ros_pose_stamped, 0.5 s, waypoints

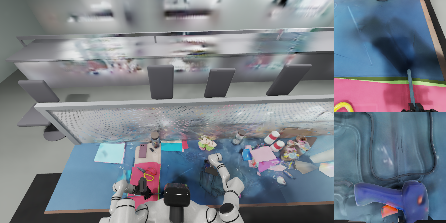R 440 -302 30, 25 -6 -97, 36 93 4, 41. L 171 191 36, 5 -55 -84, -100 -9 0, 6. Camera -64 28 1316, 66 4 -75, 5 -100 -2
right_pose: {position: {x: 0.4401, y: -0.3017, z: 0.0299}, orientation: {x: 0.184, y: 0.975, z: -0.006, w: 0.127}}
right_gripper: {position: 0.0409}
left_pose: {position: {x: 0.1708, y: 0.1907, z: 0.0356}, orientation: {x: 0.709, y: -0.644, z: 0.211, w: 0.194}}
left_gripper: {position: 0.0055}

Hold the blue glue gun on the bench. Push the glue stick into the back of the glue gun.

right_pose: {position: {x: 0.4246, y: -0.2872, z: 0.0579}, orientation: {x: 0.278, y: 0.944, z: 0.065, w: 0.166}}
right_gripper: {position: 0.0000}
left_pose: {position: {x: 0.2016, y: 0.0926, z: 0.0638}, orientation: {x: 0.783, y: -0.545, z: 0.211, w: 0.212}}
left_gripper: {position: 0.0000}
